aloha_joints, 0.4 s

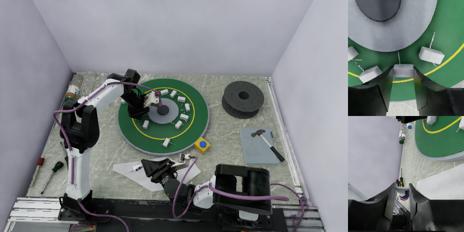R joints 80 102 25 69 48 75, 169 71 115, 84 53 -9, 12 -35 -93, 26. L joints -17 128 107 -60 23 67, 427 136 52, 2 -42 -91, -100 -7 1, 38. Camera -104 -44 867, 54 2 -84, 3 -100 0
[-0.299, 2.240, 1.864, -1.047, 0.404, 1.166, 0.43, 1.404, 1.783, 0.438, 1.204, 0.837, 1.314, 0.29]

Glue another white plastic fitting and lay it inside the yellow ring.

[-0.298, 2.247, 1.887, -1.075, 0.413, 1.176, 0.61, 1.404, 1.783, 0.438, 1.204, 0.837, 1.314, 0.23]
